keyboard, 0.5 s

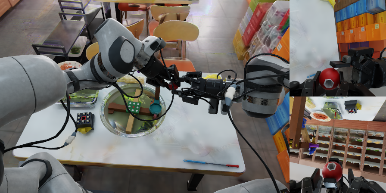R 119 549 503, -94 18 28, -26 14 -96, 59. L 114 554 507, 69 72 0, 71 -67 -21, 41. Camera 952, 0 78 63, 100 0 0

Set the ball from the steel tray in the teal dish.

L> x40
